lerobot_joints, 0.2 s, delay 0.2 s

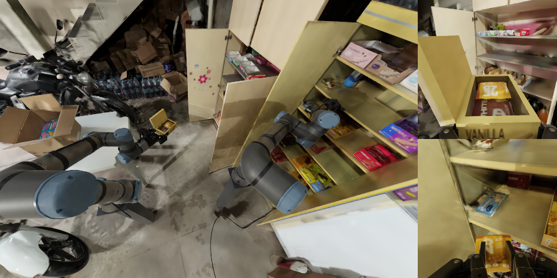R joints -147 -59 -127 -24 100 1, 172 -856 637, 60 -62 -50, -75 -65 -10, 30. L joints -100 -73 -140 -162 -59 188, 348 91 405, 72 -66 -22, -67 -74 0, 79. Camera -324 -13 1188, 57 -20 -80, -21 -97 10
{"right_j1.pos": -146.9, "right_j2.pos": -59.3, "right_j3.pos": -127.4, "right_j4.pos": -24.0, "right_j5.pos": 99.6, "right_j6.pos": 0.7, "right_grip.pos": 35, "left_j1.pos": -100.4, "left_j2.pos": -73.3, "left_j3.pos": -140.0, "left_j4.pos": -161.7, "left_j5.pos": -59.0, "left_j6.pos": 187.6, "left_grip.pos": 90}

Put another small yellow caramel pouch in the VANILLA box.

{"right_j1.pos": -142.4, "right_j2.pos": -45.9, "right_j3.pos": -134.3, "right_j4.pos": -28.0, "right_j5.pos": 123.5, "right_j6.pos": -8.8, "right_grip.pos": 20, "left_j1.pos": -100.4, "left_j2.pos": -73.3, "left_j3.pos": -140.0, "left_j4.pos": -161.7, "left_j5.pos": -59.0, "left_j6.pos": 187.6, "left_grip.pos": 70}
